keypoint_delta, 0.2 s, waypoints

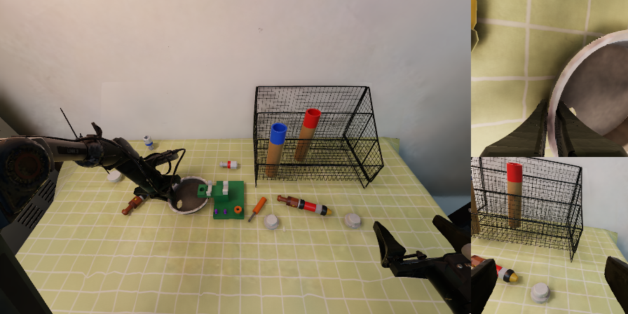R 317 367 162, 1 22 97, 99 -15 3, 100. L -212 531 335, 34 94 3, 94 -34 7, 6. Camera 548, -2 73 69, 100 2 0

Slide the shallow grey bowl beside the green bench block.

L502500496494502496505498497
